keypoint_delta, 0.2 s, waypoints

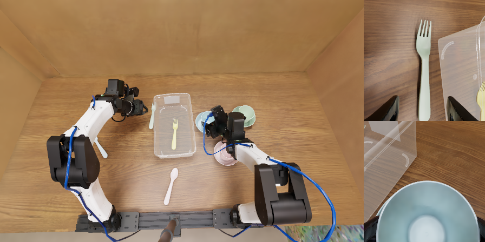R 126 730 351, -42 57 71, 86 0 51, 77. L -200 728 402, 40 85 33, 91 -40 -6, 44. Camera 814, -1 90 43, 100 1 0

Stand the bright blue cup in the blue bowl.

R499500499490503493516502507 L513532509496503497505499495
